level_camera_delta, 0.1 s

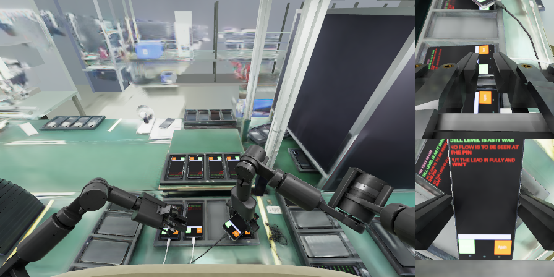R 143 705 347, 10 99 6, 62 -2 -78, 74. L -95 666 317, 70 71 1, 3 -1 -100, 18. Base. Camera 753, 0 61 80, 100 0 0

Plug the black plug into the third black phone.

R480502506499479502489 L500500500500500500502 B500500500
